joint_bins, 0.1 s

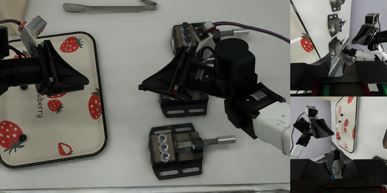R joints 27 84 45 14 -35 62, 295 -18 176, 40 84 -36, 5 -41 -91, 17. L joints -3 87 51 -15 55 -35, 309 135 152, 31 -85 -43, -1 -46 89, 25. Camera -5 5 857, 37 -2 -93, -1 -100 2

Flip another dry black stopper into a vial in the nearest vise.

133 125 133 110 139 119 0 131 124 129 115 117 141 73
